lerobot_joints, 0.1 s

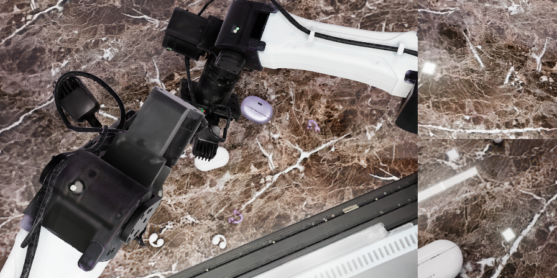R joints 53 144 129 -65 -44 -100, 257 67 85, -44 55 -71, 54 79 28, 0. L joints -54 94 90 -71 -30 -67, 270 169 224, 53 10 -84, 28 -96 6, 40. Camera 124 88 753, 17 -7 -98, -38 -93 0
{"right_j1.pos": 52.6, "right_j2.pos": 144.2, "right_j3.pos": 128.8, "right_j4.pos": -65.3, "right_j5.pos": -43.9, "right_j6.pos": -100.0, "right_grip.pos": 0, "left_j1.pos": -54.3, "left_j2.pos": 93.7, "left_j3.pos": 90.1, "left_j4.pos": -70.8, "left_j5.pos": -29.7, "left_j6.pos": -67.1, "left_grip.pos": 42}

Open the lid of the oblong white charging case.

{"right_j1.pos": 52.9, "right_j2.pos": 143.9, "right_j3.pos": 128.5, "right_j4.pos": -65.8, "right_j5.pos": -39.6, "right_j6.pos": -98.4, "right_grip.pos": 0, "left_j1.pos": -54.3, "left_j2.pos": 93.7, "left_j3.pos": 90.1, "left_j4.pos": -70.8, "left_j5.pos": -29.7, "left_j6.pos": -67.1, "left_grip.pos": 43}
